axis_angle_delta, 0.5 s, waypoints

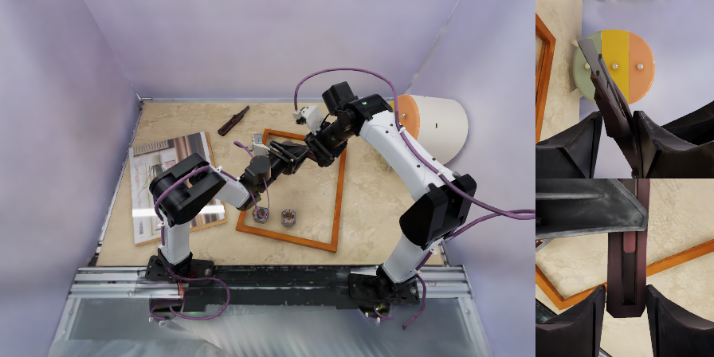R 329 -102 200, 20 32 -93, 84 -54 0, 36. L 368 -46 172, 83 -56 -2, 0 -4 100, 28. Camera -118 30 856, 48 4 -88, 9 -100 0

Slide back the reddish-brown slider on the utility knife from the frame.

right position: 0.2 0.5 0.1; rotation: 0.78 -0.45 0.44 1.2; gripper: 0.0
left position: -1.9 -2.4 -0.2; rotation: 0.11 0.03 -0.99 5.2; gripper: 2.7
